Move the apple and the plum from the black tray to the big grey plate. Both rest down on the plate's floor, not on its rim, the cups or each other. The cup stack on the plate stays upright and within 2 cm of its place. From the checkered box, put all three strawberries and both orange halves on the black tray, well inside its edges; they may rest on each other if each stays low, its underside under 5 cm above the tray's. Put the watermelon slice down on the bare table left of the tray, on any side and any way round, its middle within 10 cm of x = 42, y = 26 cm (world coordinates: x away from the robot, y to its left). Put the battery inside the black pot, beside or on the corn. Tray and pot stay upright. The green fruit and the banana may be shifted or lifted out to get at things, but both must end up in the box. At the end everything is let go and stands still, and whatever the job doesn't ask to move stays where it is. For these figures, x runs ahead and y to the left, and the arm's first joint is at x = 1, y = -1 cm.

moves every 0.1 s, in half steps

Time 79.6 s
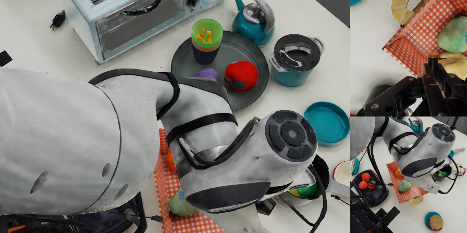C562 R527706312491599506420489560013e445568274

R657508565526500498490
R669524572528498498490
R672536578530498498490
R660564585528498500490
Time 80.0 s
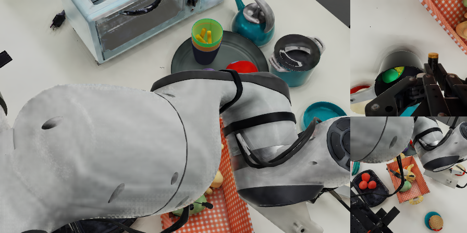C562 R551706322495598519420484559013e459579276

R647584590528498500490
R604604583522498500490
R568616572516498501490
R538600553510498501490
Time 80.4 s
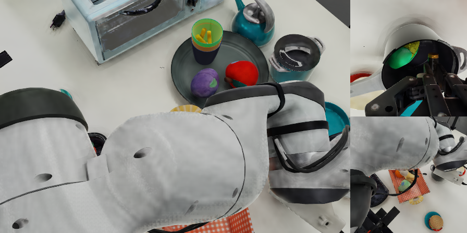C562 R563720331494596527420479556013e472595278

R529576540508500499490
R526550532506500496490
R522532526504500494490
R520516520504500494490
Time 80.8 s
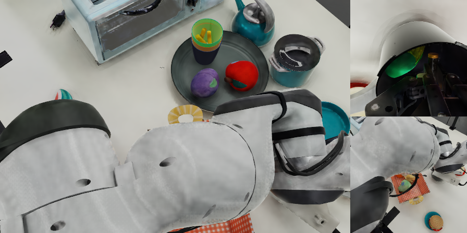C562 R564729335493596528420477556013e476602280

R519508516504500494490
R517504511504500496514
R515504509504502496509
R513504509504502496509
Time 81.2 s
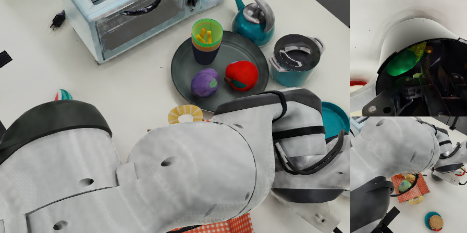C562 R565729335493596529420478556021e476603280

R511504509
R509506507
R508504505
R506502502
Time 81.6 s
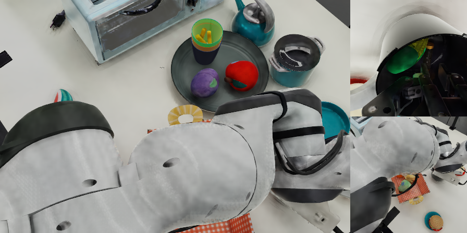C562 R566730336495595530420478556022e476604280

hold
hold
hold
hold
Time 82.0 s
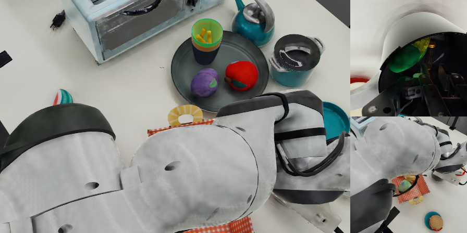C562 R567730336495595531420478556022e476604280

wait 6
R499476492
R499454484
R492410471
R481372460
R424372466490522505500
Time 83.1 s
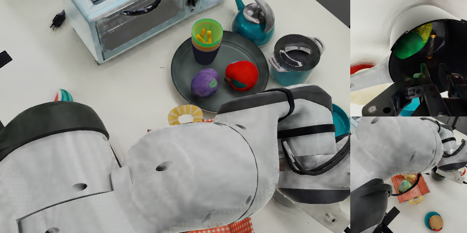C562 R570723335497595531420479556022e475601279

R372386476483544511500
R328418488475568514500
R310442495469584512500
R308458495465592509536
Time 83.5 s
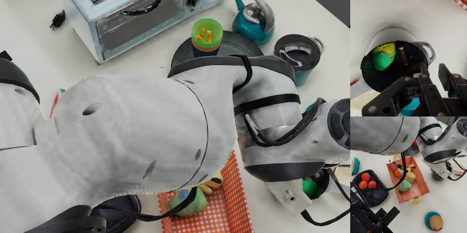C562 R552709336499597523442481579023e461582282

R310466489463594507536
R319466483463596507533
R327464482465596505523
R343464483470588504514
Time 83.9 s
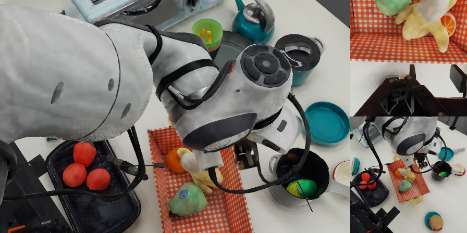C562 R527706339501600505484495599056e445572287

R353466484474578504500
R381470480482554503500
R410474475486534503500
R444478469490520501500
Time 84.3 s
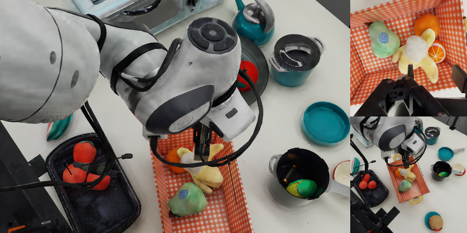C562 R512704341500600498508502600058e436567287

R467482467492512501500
R480486470494510502500
R486488475494506500500
R486488479494506500500
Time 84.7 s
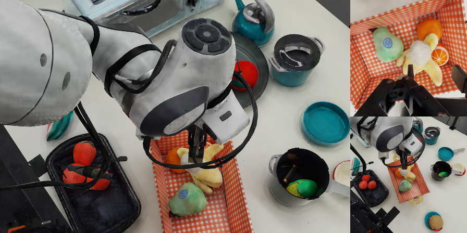C562 R510703340500600498511502599058e434566286

R485488481494506500500
R487488485496504502500
R491488489
R494492494
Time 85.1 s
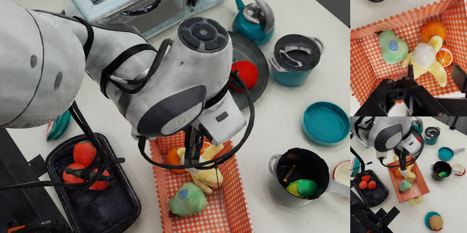C562 R508702338499600496514504599058e433565284

R498498496
hold
R502504502
R502504502
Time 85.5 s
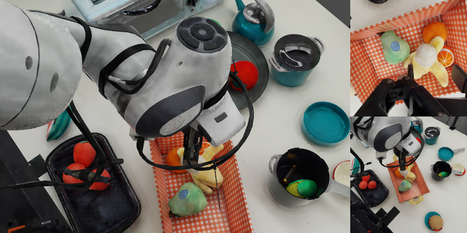C562 R508701337499600495514505599058e432564284

R504504502
R504504502
R504504502
R504504502
R504504502
R504504502
R506524498506500498500
R508544495512502499500
R510570497516502499500
R508592497516502499500
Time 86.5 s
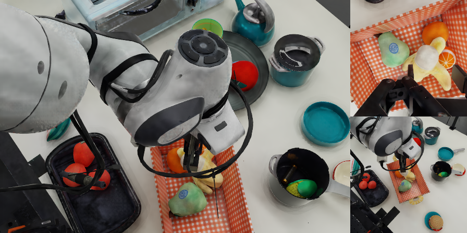C562 R508705337499600498515502599058e434565285

R506588498512500499500
R504578504508498499500
R503556508506498498500
R505540512506498496500
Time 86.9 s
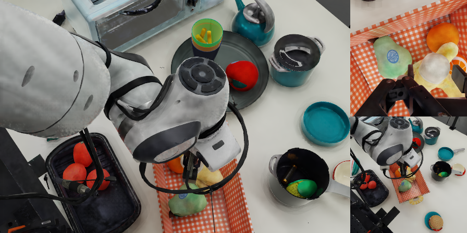C562 R508718335499600500516500599058e439570290

R507520513508498497500
R509510513508498497500
R509502511508498499460
R509498509506498498460
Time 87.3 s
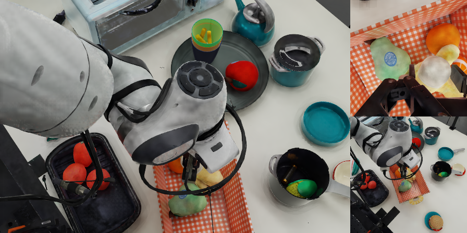C562 R508720336499600500516500599049e441571291

R507496509506498498460
R507494509506498498460
R507492507506498498465
R506490506504498498467
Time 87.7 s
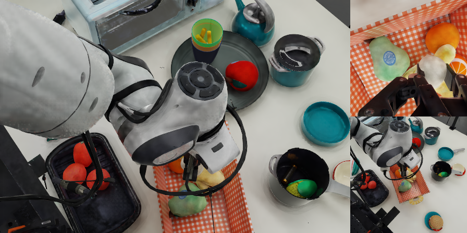C562 R508720336499600501516499599033e441571291

R506478506504498498467
R506466506504498498467
R504442504
R502422502
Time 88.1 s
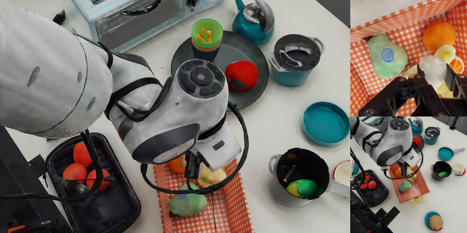C562 R509718336500600502515498599033e440570290

R498418498
R496420494
R495442490
R493464487
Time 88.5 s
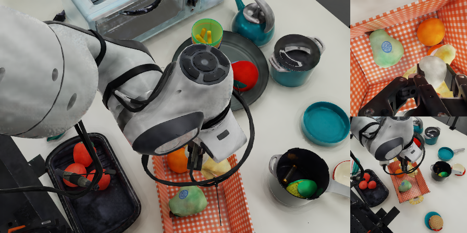C562 R510708338501600504515496599033e436566286

R491482487
R489492487
R489494487
R489494487
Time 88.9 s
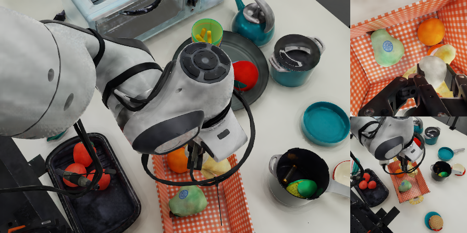C562 R510707337500600504514496599033e435566285

R491492489
R493490493
R494492498
R496494500
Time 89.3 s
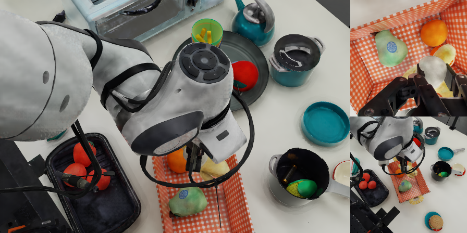C562 R509706336500600503514497599033e435565284

hold
hold
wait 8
R505482490500492502490
R506464476500484502490
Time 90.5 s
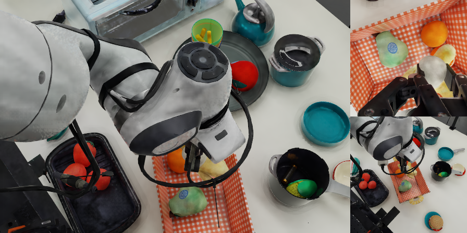C562 R509705336500600502514498599033e434565283

R513460437498456504490
R520460401496432506490
R524480372495414508490
R523502357495406508490
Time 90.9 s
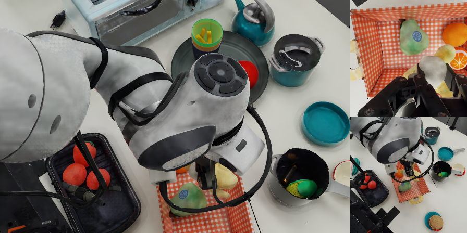C562 R512702323497600499484501599033e433563279

R516540373495412508490
R510570396497422508490
R503580440498446506490
R506582474500466502490
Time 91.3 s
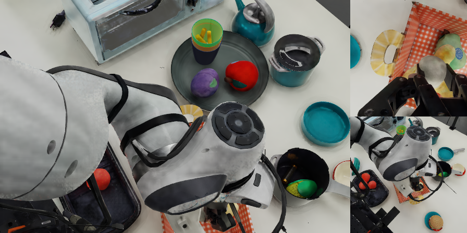C562 R513709306493600494452502588033e437564277

R510570499502480498490
R511556507504488496490
R513536511504492496490
R515520511506494496490
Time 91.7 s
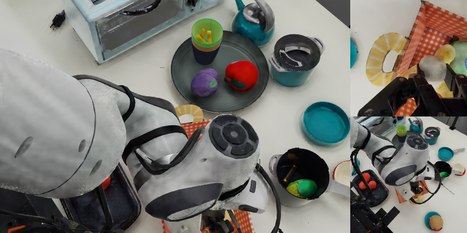C562 R512716305492599492448503585033e441567280

R515510513506496496522
R517506513506496496522
R517506513506496496522
R517506513506496496515
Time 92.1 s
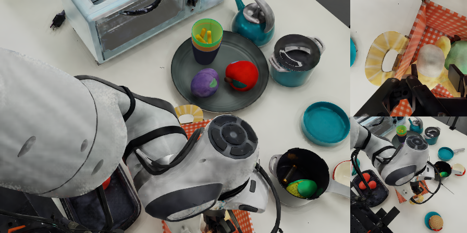C562 R513717305493600493447502585052e441567280

R513506511506498496506
R509506507
R506506502
R504504500
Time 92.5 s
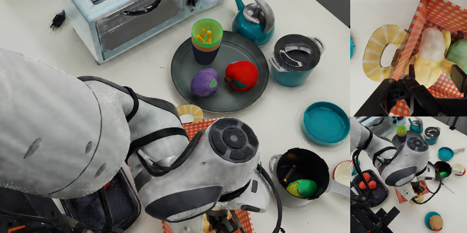C562 R514717306494600495446501584055e442568280

R502500500
R500500500
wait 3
R500480502
R500460502
R496436526502494502500
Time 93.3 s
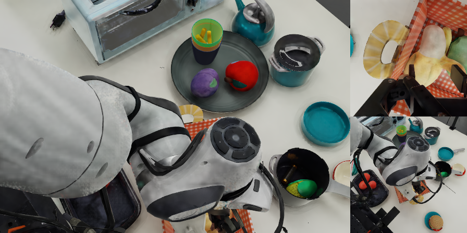C562 R515716307495600496446501584055e442567280

R486416545504488506500
R471428586513468513500
R458450619520450520500
R449484634524438522507
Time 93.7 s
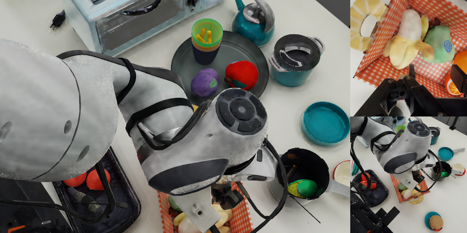C562 R513708321491600503434492574056e439566280

R449512634524434524507
R457536607520442522505
R467552584516450521500
R480554549511466517500
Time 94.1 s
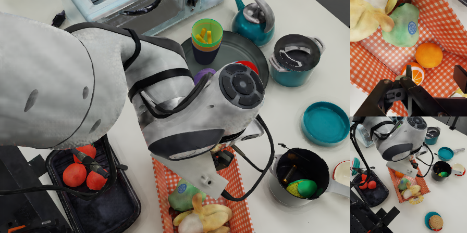C562 R506712338482598510417479551062e442569284

R488548525505480512500
R493530509501490508500
R496512502500494506500
hold
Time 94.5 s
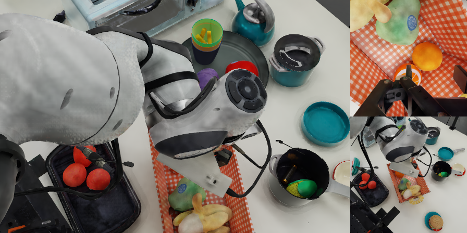C562 R505717340478597510414476545062e447573287

R496494500
R494494500
R494496498
R494496498
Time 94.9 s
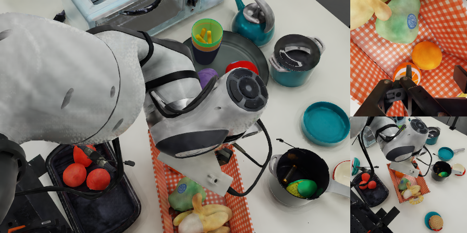C562 R505717341477597510414475545062e447573287

R496496498
R498498498
R498498498
hold
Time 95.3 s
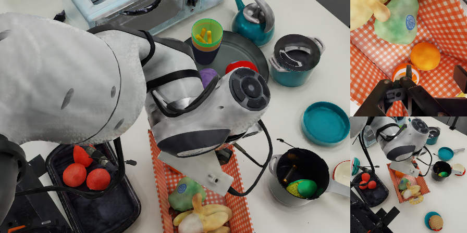C562 R505717340476597510414474545062e447573287

hold
R496522502
R492544503498500496500
R485574507
R483598511496500494500
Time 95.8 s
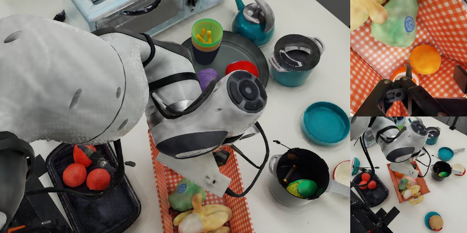C562 R504719340475596510414474544062e448574288

R485600511498502494500
R487590509498502494500
R493568509500502494500
R499548510500502494500
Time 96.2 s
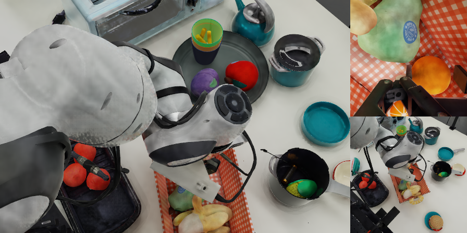C562 R500733341475597508414474545062e453580292

R505530510503502492500
R507518511503502492500
R507512511503502492500
R507508509500502494500
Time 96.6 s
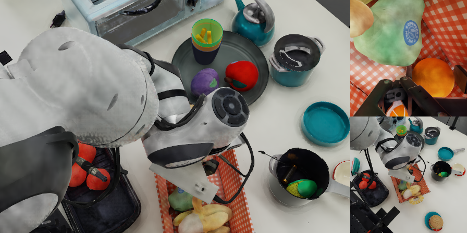C562 R500735341476597508414475545062e454582293

R507506507500502494460
R507506507500502494460
R507506507500502494460
R506504504500502494460
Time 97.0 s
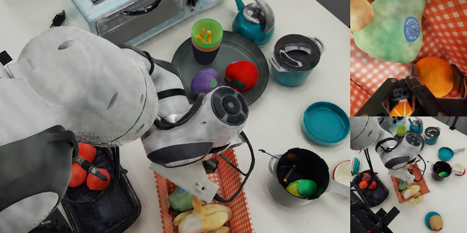C562 R500735342477597508414475545050e454582293

R504504502500502496460
R502504498500500498460
R502488494
R507472493
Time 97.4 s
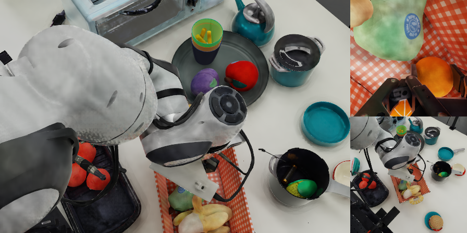C562 R501736342478597509414477545050e454582293

R511436491
R517402489
R513368489
R505346486
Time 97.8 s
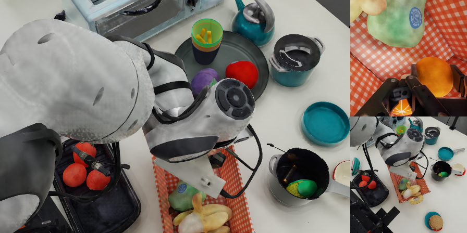C562 R505726343480597511414477545050e451578291

R499358484
R492380479494500504490
R486422477494500504490
R480458474492500503490
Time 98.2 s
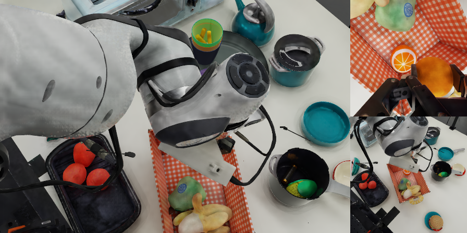C562 R507711344480597512413477544050e444571286

R478482474492500503490
R480490474492500505490
R482490476492500505490
R486486477494500504490
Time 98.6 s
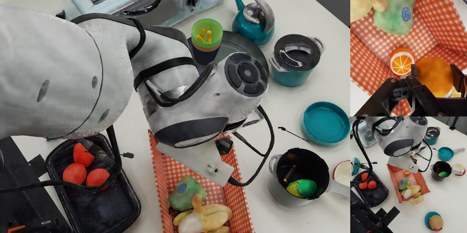C562 R505710343479597511413477544050e443570286

R489486481494500504490
R491486487
R494488494
R496494498
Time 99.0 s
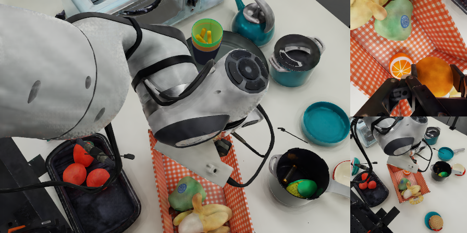C562 R504709341478597508414477545050e442569285

hold
hold
R502504500
R502504502
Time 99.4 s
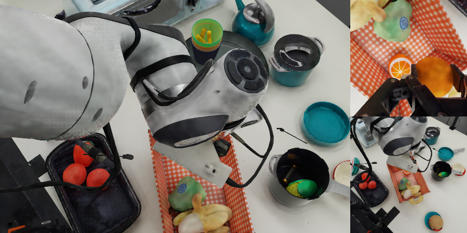C562 R504708340478597508414477545050e441568284

R504504502
R504504502
R504502502
R504504502
R504502502
R504502502
R504502502
R502502502
R490488495
R479474486
R436474467498496500490
R394476447494494500490
R351488428492490501490
R328500420490488499490
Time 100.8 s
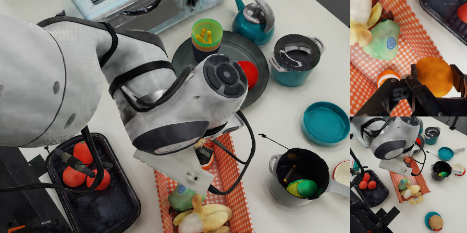C562 R495708336475597505413476543050e437565282

R322516417490488497490
R322528419490490495490
R334552422490490495490
R345572425491490493490
